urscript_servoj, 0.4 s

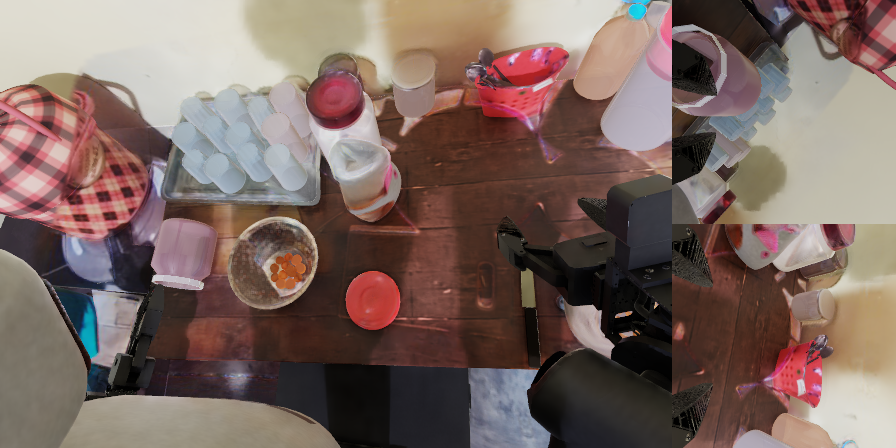R joints 19 -8 -28 -152 18 71 61, 370 -341 182, 76 21 -61, 26 -97 -1, 92. L joints 63 1 10 -120 54 -19 -32, 235 300 124, 100 -4 -4, -1 -76 65, 37. Camera 149 -202 716, 33 26 -91, 9 -97 -24
servoj([0.3386, -0.1320, -0.4890, -2.6608, 0.3220, 1.2421, 1.0575]) # right
rq_move(0) # right
servoj([1.1069, 0.0137, 0.1732, -2.0969, 0.9411, -0.3244, -0.5580]) # left
rq_move(154) # left

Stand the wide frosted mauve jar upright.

servoj([1.0798, 0.0520, 0.0718, -2.0132, 0.9843, -0.4348, -0.5670]) # left
